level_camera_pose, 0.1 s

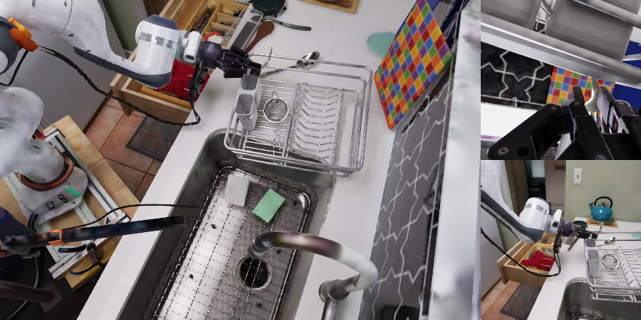R 46 741 672, 96 21 -21, 16 23 96, 22. Camera 1135, 0 89 45, 100 0 0
R511685418596521479516523596022

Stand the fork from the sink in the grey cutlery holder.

R511685417596521479516523596022
